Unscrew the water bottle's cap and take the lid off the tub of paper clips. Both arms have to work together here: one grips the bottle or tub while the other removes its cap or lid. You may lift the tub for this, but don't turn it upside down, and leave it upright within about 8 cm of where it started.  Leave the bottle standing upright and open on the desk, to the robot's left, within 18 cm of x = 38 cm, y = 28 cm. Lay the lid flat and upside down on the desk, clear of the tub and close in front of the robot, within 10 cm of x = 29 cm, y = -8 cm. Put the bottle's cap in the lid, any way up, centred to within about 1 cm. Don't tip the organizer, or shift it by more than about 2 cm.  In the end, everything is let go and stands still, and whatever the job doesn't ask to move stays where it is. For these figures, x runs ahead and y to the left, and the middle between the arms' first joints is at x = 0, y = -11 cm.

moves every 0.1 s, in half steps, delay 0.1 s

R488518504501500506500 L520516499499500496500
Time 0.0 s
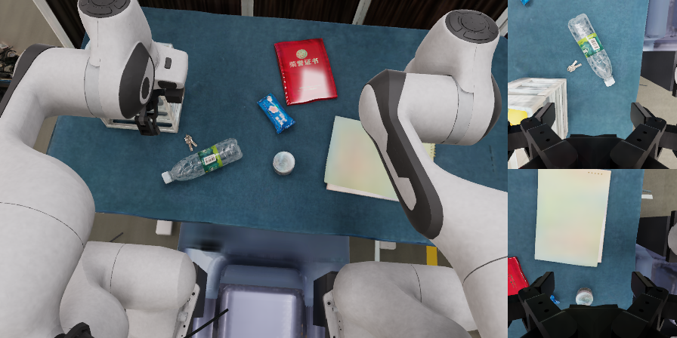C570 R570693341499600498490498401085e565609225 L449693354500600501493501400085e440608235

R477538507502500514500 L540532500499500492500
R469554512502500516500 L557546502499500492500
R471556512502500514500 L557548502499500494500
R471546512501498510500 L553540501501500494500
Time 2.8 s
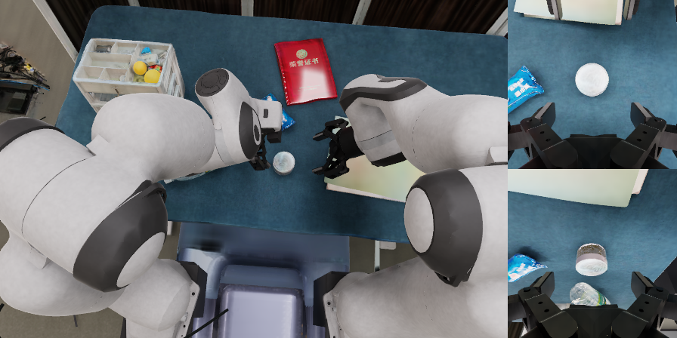C570 R537745350437577504492499400085e567603279 L511742353537593498493500400085e453602281

R487516506503500518500 L521516503499500492500
R490516503502500516500 L518516501501500492500
R495508505501500510500 L512508500
R494508503 L510508501499498494500
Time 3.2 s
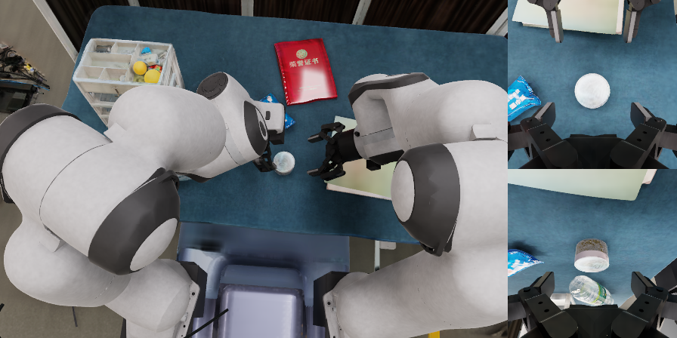C570 R535748350429571505492499400085e566605285 L514745353542591498493501400085e455603285

R490506503 L512508500499500494500
R490510503 L512510502499500494500
R492512503 L512510502499500494500
R493512505 L512510500499500492500
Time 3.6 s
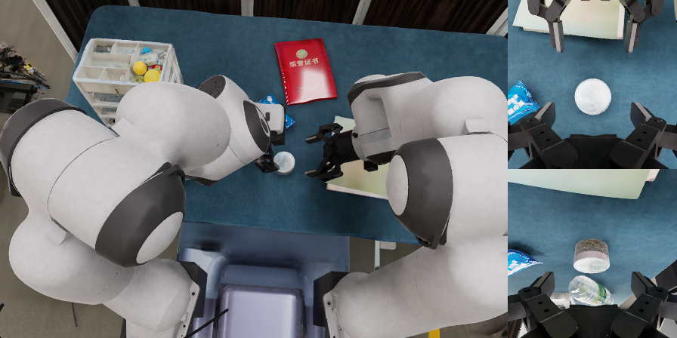C570 R533749351429570505492499400085e565605287 L516746353545589497494500400085e457604287

R494510503 L512508500499500492500
R496506503 L506504501
hold
hold
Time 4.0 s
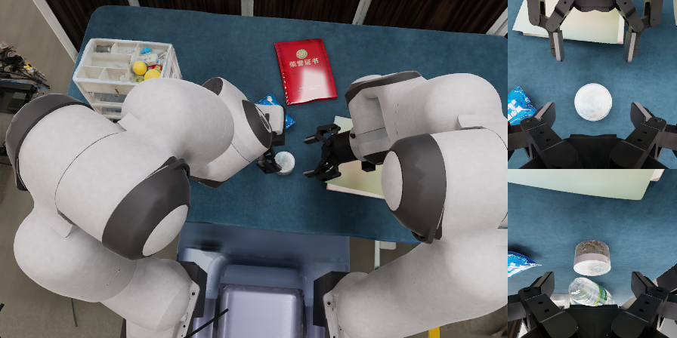C570 R533750351429570505492499400085e563606290 L517747353548588497494500400085e458605289

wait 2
R494522501 L504520499
R488544502 L506540499
R474558504 L512554500
R467550507 L517548504
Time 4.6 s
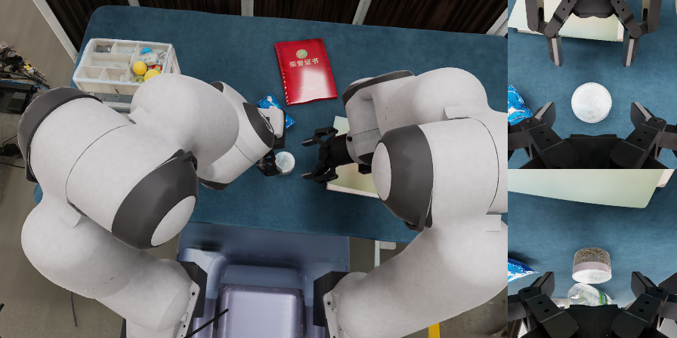C570 R530758351429571504492499400085e561609295 L518754352548588496493499400085e461607293

R467532507500500500492 L519532503502500500492
R474526504500500500492 L514526502502500502492
R482520503500500500490 L512522502502500502490
R484516502 L510520503
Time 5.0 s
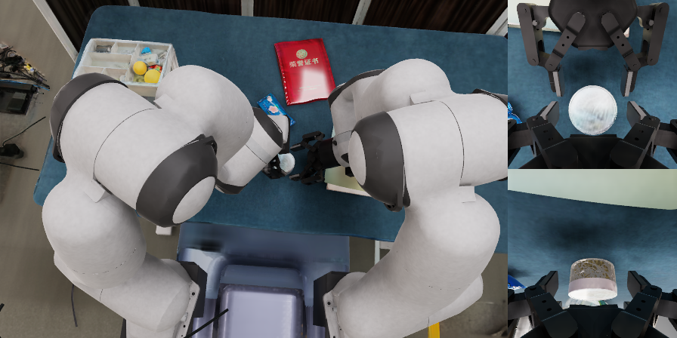C570 R524764351429570504493498400077e556613302 L522759353547588497493500400077e465610299

R492508501500500500460 L504512501
R498502502500500500460
R504500501500500500460 L500498500500498500460
R502500502500500500460 L500498500500498500460
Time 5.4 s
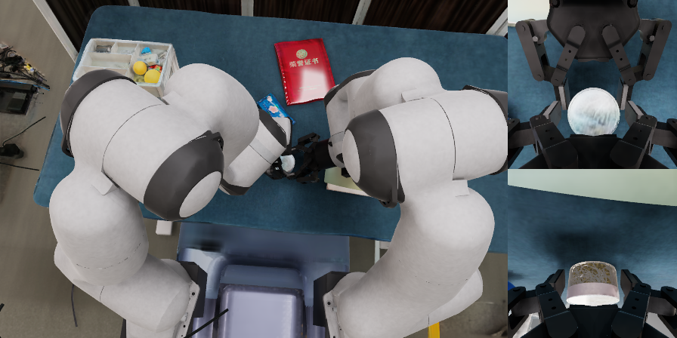C570 R523765352429571504493499400054e555614303 L522761353548588497494500400069e466611301

R502500500500500500460 L500500500500500500460
R502500500500500500460 L500500500500500500460
R502500500500500500460 L500502500500500500460
L500502500500500500460
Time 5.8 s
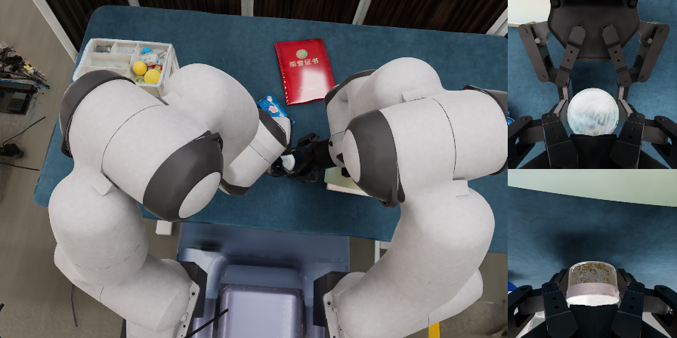C570 R523765352429571504493499400054e555614303 L522760353548588497494500400056e466611300

L500498500500500500460
L500494500
L500486500
L500478500
R502502500500500500521 L498476500
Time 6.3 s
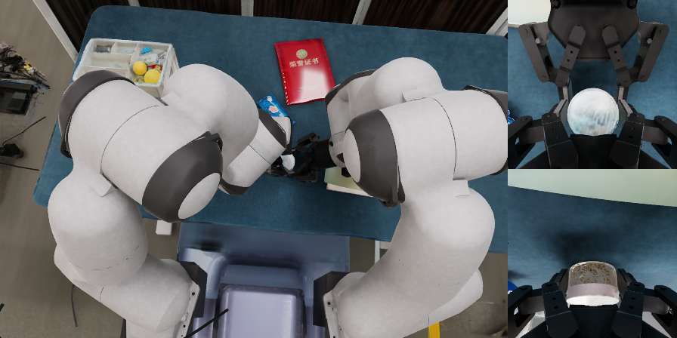C570 R523764352428570504493499400054e555614303 L522759353547588497494500400055e466611300

R504506497500500498521 L500478498
R500504498500500498521 L496482499491488491490
R496496503500500500515 L492490499484476484490
R502490502500500500507 L490486503483474480490
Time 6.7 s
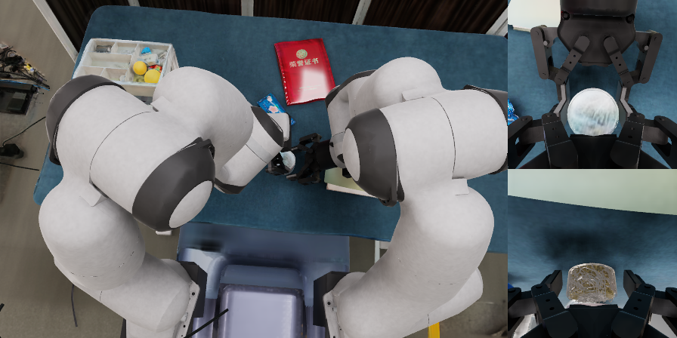C570 R523765352429571504493499400075e556614303 L522756353553585496503494400055e463609297

R512488498 L490484499483474480490
R518480497501500508500 L492482497481476481490
R520476497502500514500 L488482500483476478490
R524474497501500518500 L486480502483474478490
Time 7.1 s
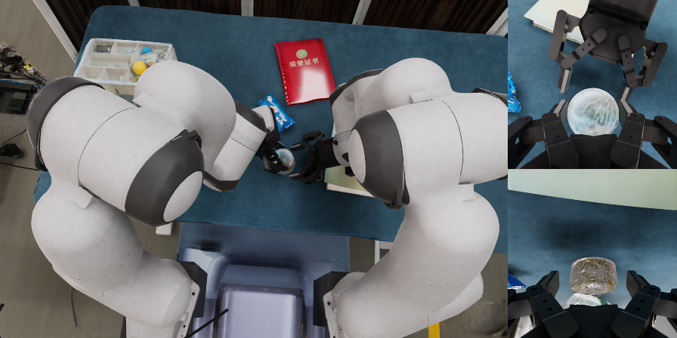C570 R526761352426567505492499400075e558613302 L520753353565576497520479404055e459608297

R524474497500500516500 L486478500483474478490
R514462500501498518500 L486474502483476478490
R508456501500498516500 L484472504484476476490
R499454504500500516500 L483470507482476476490
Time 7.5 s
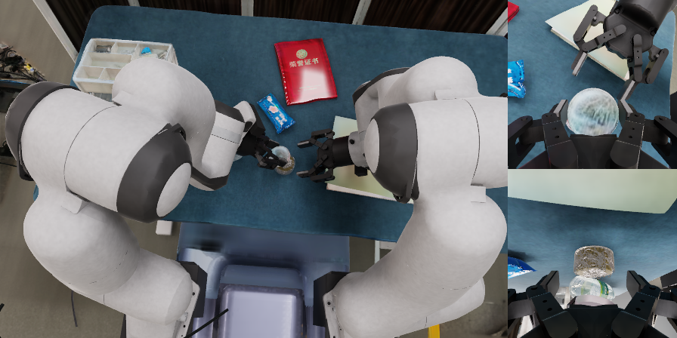C570 R529754352418557505493498400075e563612301 L517748354577564502533463413055e455607296

R491456507500500516500 L483468507482476476490
R481458507500500516500 L483464510482478476490
R481460509500500516500 L483464509482478476490
R479458511502500516500 L483464509480480477490
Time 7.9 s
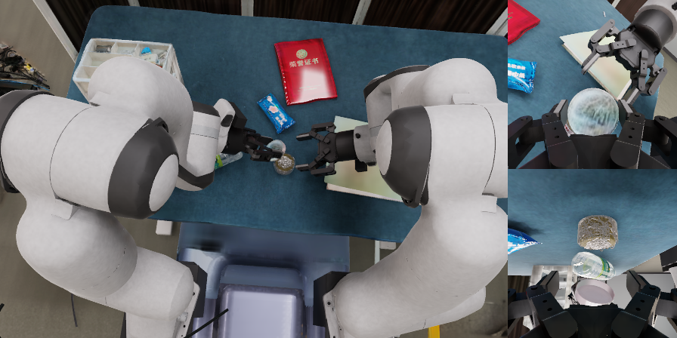C570 R526745354412547505493498400075e565610298 L513742355586551508539445426055e451606295

R479458511500500516500 L483462510482480476490
R479458511500500516500 L484462512480480475490
R477458511500500516500 L483464510480480475490
R479460511502500516505 L483466510480480475490
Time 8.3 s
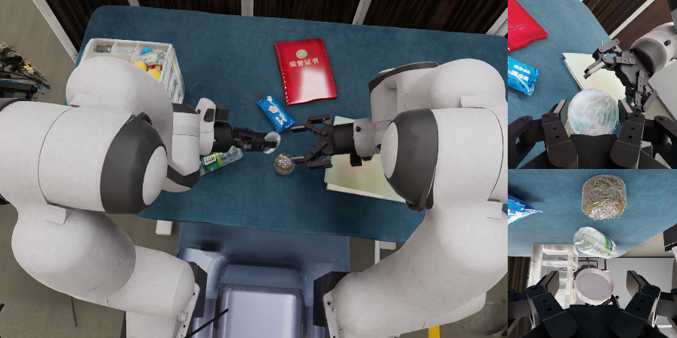C570 R522736356407536505493498400075e566609297 L510735358592536515538428441055e448605294

R479460511502500516505 L485466510480480475490
R479462511501500518500 L487468508478482475490
R481464511501500518500 L487472508478484475490
R483470510500500516500 L487476508478484475490
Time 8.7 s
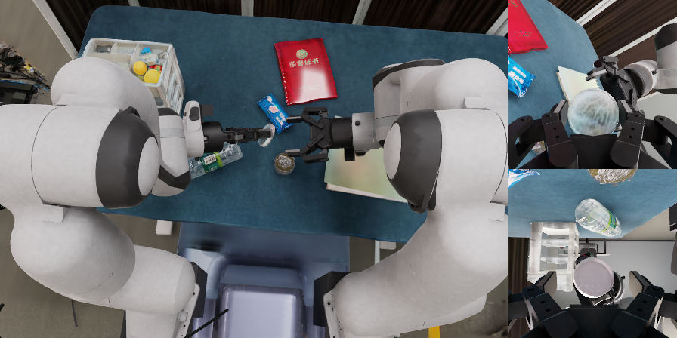C570 R518728358403524505494498400080e567609297 L507728360595522523530414459055e446605295

R485474510500500516500 L489478508478484475490
R487476508500500516500 L491480505477484477490
R489478508502502516500 L493480507476484475490
R491480505502502516500 L493484505476484475490
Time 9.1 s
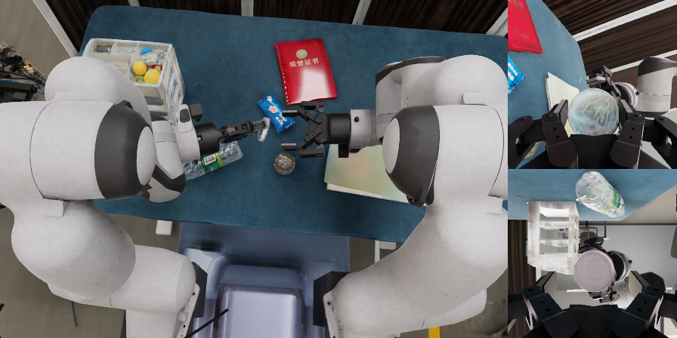C570 R515723360401513506494498400080e567611299 L505724361594510532518404479055e444606296

R488482504501500518500 L493486505476484475490
R493486505501500518505 L493488505475486477490
R493488509502500516505 L493486505475486477490
R497494505501500510500 L496492503486492488490
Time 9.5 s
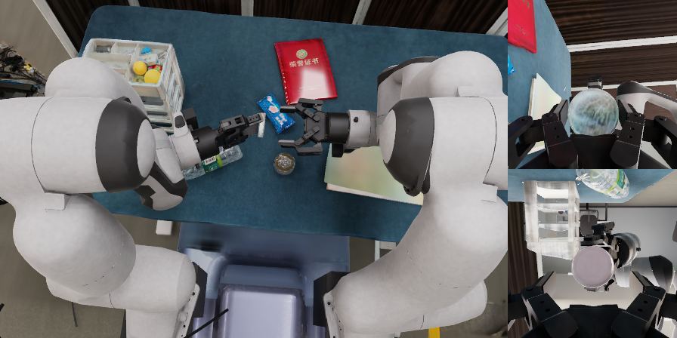C570 R514719360400501506494498400085e567613303 L504721362591501541502400499055e444606298

hold
hold
hold
hold
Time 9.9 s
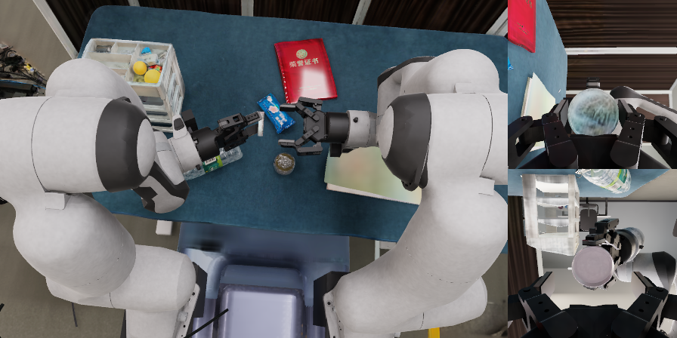C570 R514719361400499506494498400085e567614304 L504721362591500542500400500055e444606298

hold
R480500501
R462502501
R456504500500500498494
R464504501500500498494
R480502501500502500490
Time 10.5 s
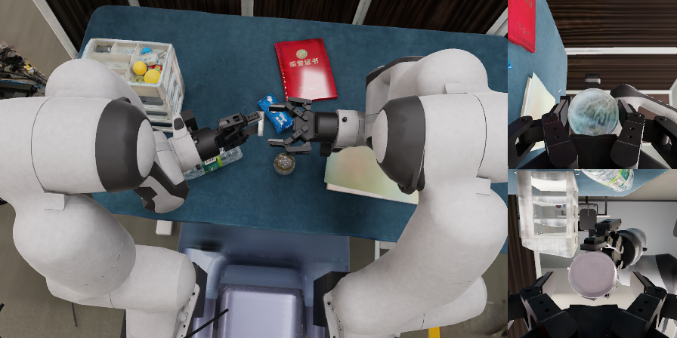C570 R506719361400499505495498400078e565614304 L504721362591500542500400500055e444606298

R482500501500500500494
R490502499500500498460
R496502501500500498460
R502500500500500500460
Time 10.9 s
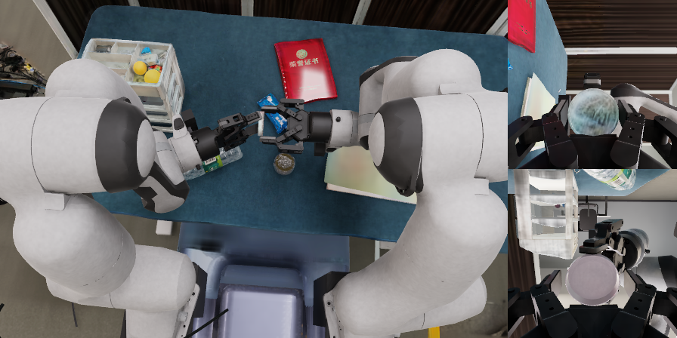C570 R504719361400500506494499400061e564614304 L504721362591500542500400500055e444606298

R500500500500500500460
R500500500500500500460
R500500500500500500460
R500500500500500500460 L500500500500500500529
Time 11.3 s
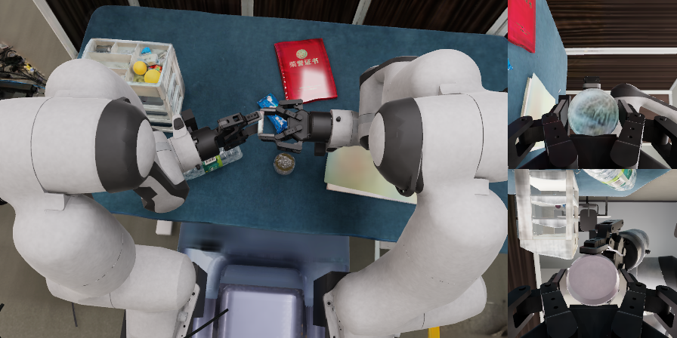C570 R504719361400500506494499400056e564614304 L504721362591500542500400500055e444606298

L500500500500500500529
L500500500500500500529
L500500500500500500522
R515504494 L483500492500500500512
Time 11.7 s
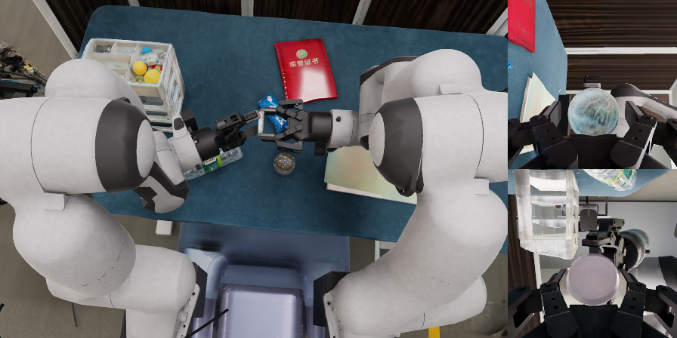C570 R504719361400500506494499400056e564613304 L504721362591500542500400500082e443606297

R533508487 L468500486
R538526466498496484490 L451502481508504511500
R530540453498492470490 L446504477518510524500
R508542446499488462490 L445506482520512529500
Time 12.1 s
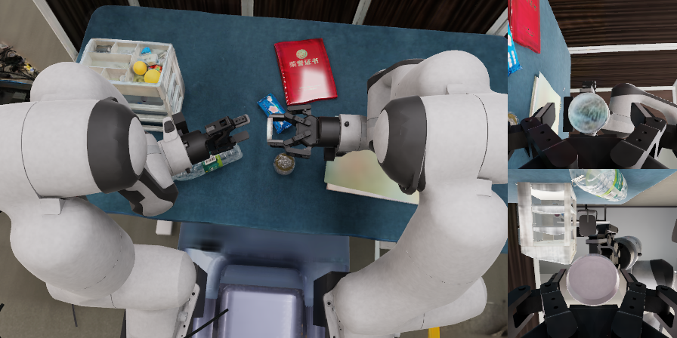C570 R510725356401511503497498400056e565612301 L496722359592506539510401494085e441605293

R502540447497488462490 L447506481518510530500
R505546451497488462490 L453512483518510530500
R505544453497488462490 L455512484518510530500
R502538457497488464490 L456512488516510530500
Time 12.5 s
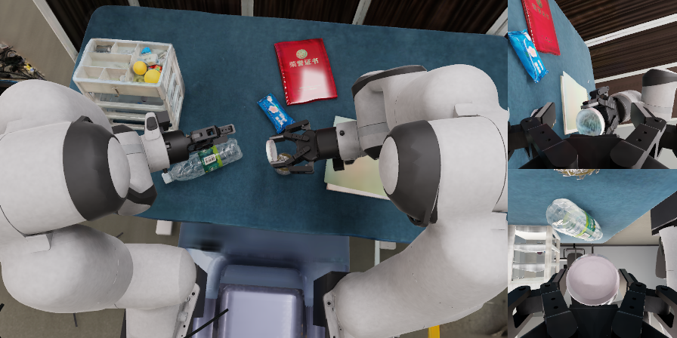C570 R511734346407537494505496400056e564607291 L485724356591522534530407478085e439602283

R502536457499488464490 L458514488514510530500
R503534461499488464490 L462512489512512531500
R503534463497486462490 L464514491513512533500
R502532469497484462490 L467514493513512533500
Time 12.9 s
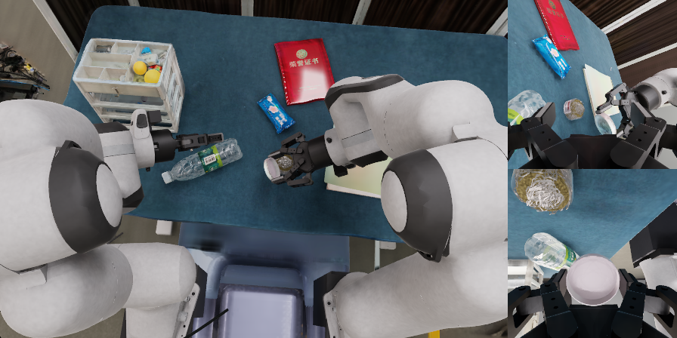C570 R511742337421560485512492401056e562604284 L476728354587540530549420465085e438601273

R502532473499484464490 L471514492513512533500
R503530475499486464490 L472518490510514531500
R503530475499484464490 L475518492509514531500
R501528480499482464490 L479518493507514533500
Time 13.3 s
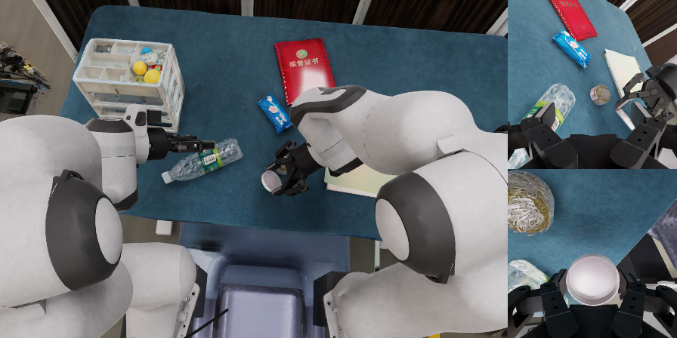C570 R511749332442578476521486403056e559604282 L469731352578558525562437454085e440601266

R500526484499482466490 L479518495507514533500
R501528490501482465490 L485520492505516532500
R499528492503480467490 L485520494505518532500
R499526494505478467490 L487518496503518532500
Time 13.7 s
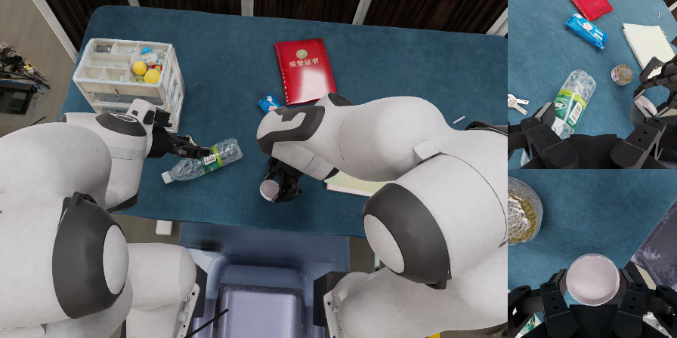C570 R510755328467590470531481407056e555605282 L465735352564574520569456443085e442601262

R501524494508478469490 L489516495502518530500
R502522498514476472490 L489520494502520530500
R502520498517476475490 L491520495502520530500
R502520498524478482490 L493518497500520530500
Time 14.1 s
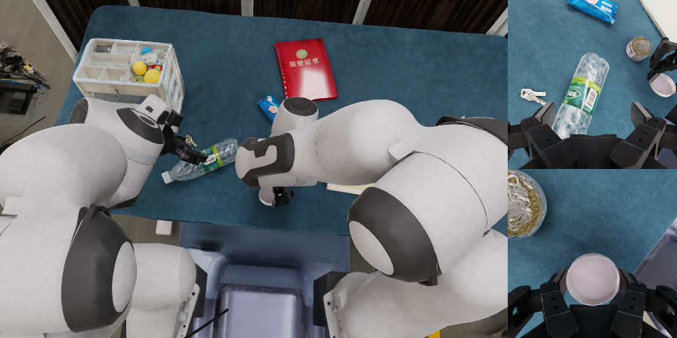C570 R510760327491596475543481412056e551606283 L462739351548587514568474431085e444601262

R502520500529478488490 L493518497500522530500
R502520500535482491490 L493518497500522528500
R502518500533488493490 L493518497500520526500
R502510500522492497490 L496512499498512516500
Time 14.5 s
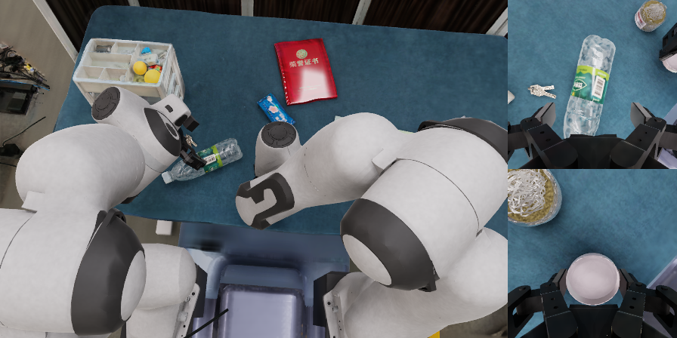C570 R510764326499600496554497416056e548606283 L461742351531595509560488421085e446601263

R504510501508498499490 L496510499499514518500
R501510506 L494512499499522522500
R499510504 L498510498500514516500
R498510500 L498510500500514516500
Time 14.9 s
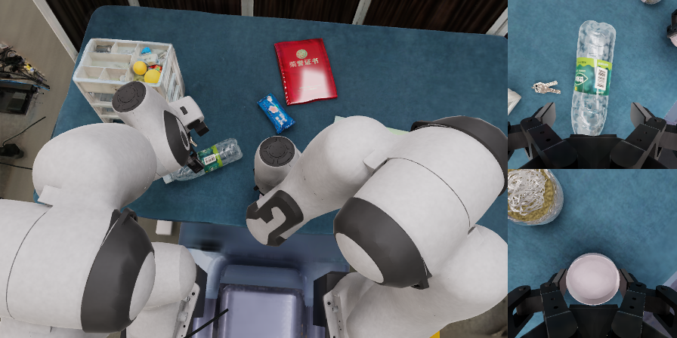C570 R511766326500600500554499416056e546607284 L460743350519598506551495414085e449601264

R496508503 L494512499501522522500
R496508501 L498510498500514516500
R498506502 L498506500
hold
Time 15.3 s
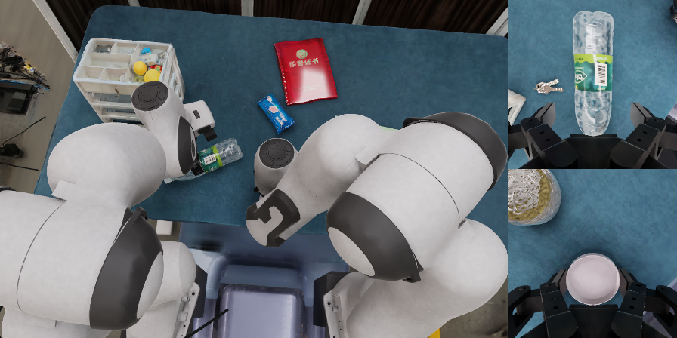C570 R511767326500600500554500416056e545608285 L459744351510599506543501410085e450601266

hold
hold
hold
hold
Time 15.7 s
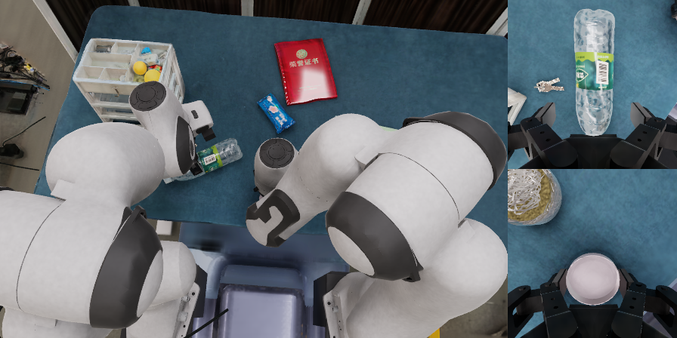C570 R511767326500600500554500416056e545608285 L459745350510599505543500410085e450601266

hold
hold
R498500500500500500519 L504526501
R500500500500500500519 L504550501
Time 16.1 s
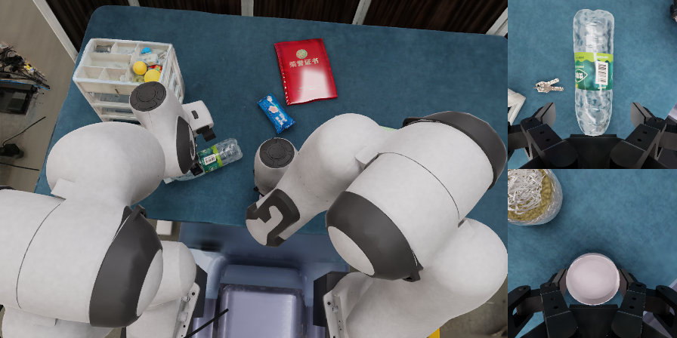C570 R510767326500600500555500416056e545608285 L460746350510599505543500410085e450601271

R500500500500500500519 L507570503
R500500500500500500513 L505568505
R502490502 L507552505
R505480503 L505542503
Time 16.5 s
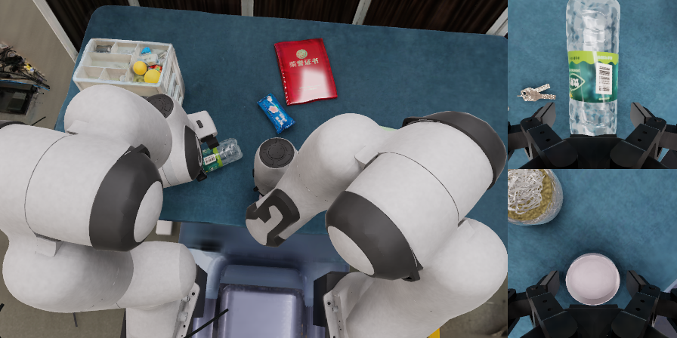C570 R510767327500600500555500416075e546607284 L461760350510599505543500410085e448603288

R509468505 L503526506500500500493
R513464504 L505522503500500500493
R511460506500500502500 L502510502500500500460
R509458507501500504500 L500502500500500500460
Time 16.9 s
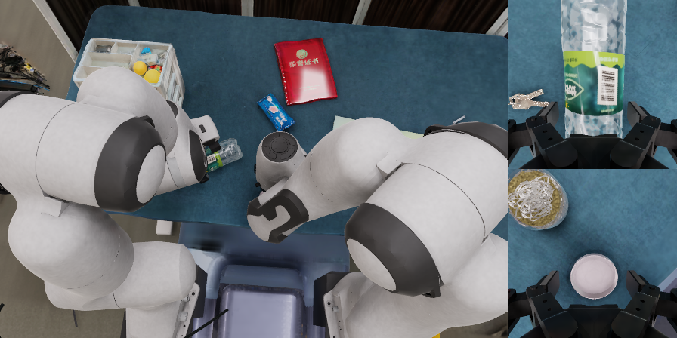C570 R512760328499600500554501416075e552605279 L461765351510599505543500410074e448606296

R505452505499500504500 L500496502500500500460
R503448504499500504500 L500498500500500500460
R497446507499500506500 L500500500500500500460
R497446507 L500500500500500500460
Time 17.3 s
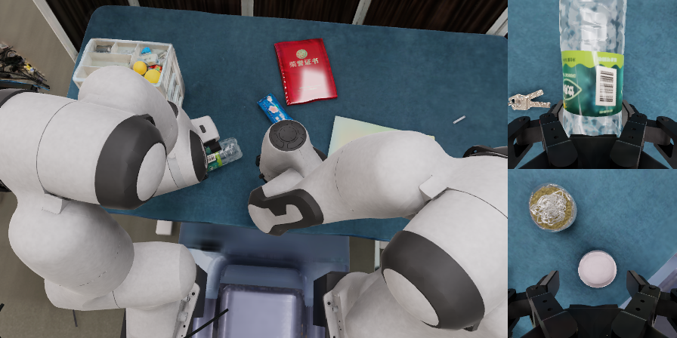C570 R512750330495600500554503416075e560602270 L461765351510599505543500410058e448606296

R494450503499500504500 L501486496500500500460
R491448505499500504500 L501472492
R487448506499502506500 L498458484494484499490
R484450504 L495454480486470498490
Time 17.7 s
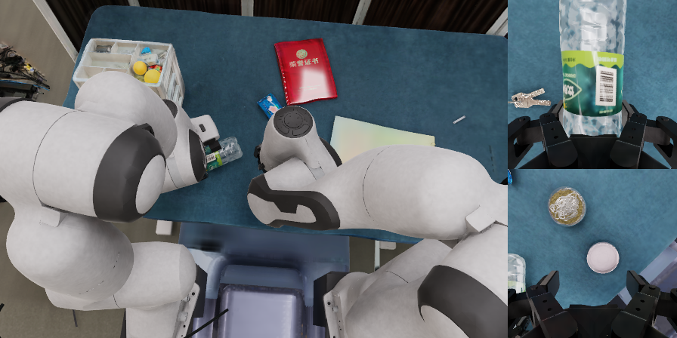C570 R509739332491600500554504416075e567601262 L461760350510599504548499412058e448604289

R482450503501500504500 L491452479483466496490
R482450503501500504500 L489450479483466496490
R482450503499500506500 L488454475483466496490
R484450502499500506500 L488456475483466496490
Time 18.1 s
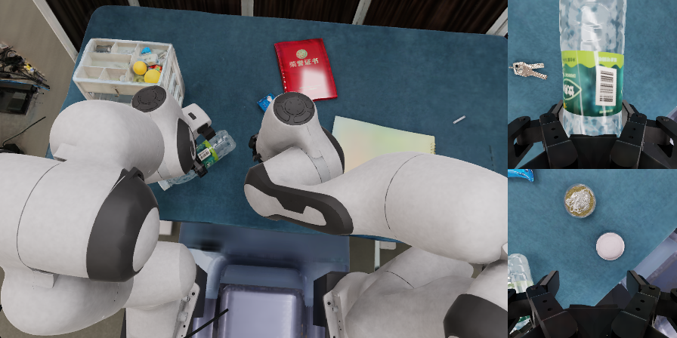C570 R506729333488599500553507416075e572601256 L459750345514599495569487429058e449601273

R482450503499500506500 L485460478485466496490
R484450502 L485462478485466494490
R482450503499502504500 L485464478485466494490
R482450505499502504500 L489466479485466494490
